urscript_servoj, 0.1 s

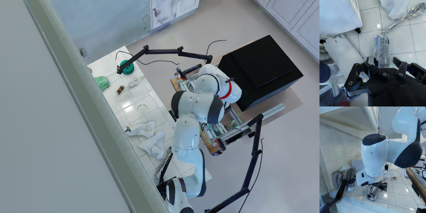R joints 17 40 27 -103 -46 120 -17, 499 330 25, 11 -40 -91, -99 4 -13, 88. Camera 523 327 1351, -17 -33 -93, -89 46 0
servoj([0.2884, 0.7002, 0.4754, -1.7931, -0.8086, 2.0862, -0.2889])
rq_move(0)

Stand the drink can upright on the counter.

servoj([0.2902, 0.7053, 0.4725, -1.7917, -0.8108, 2.1123, -0.2523])
rq_move(94)
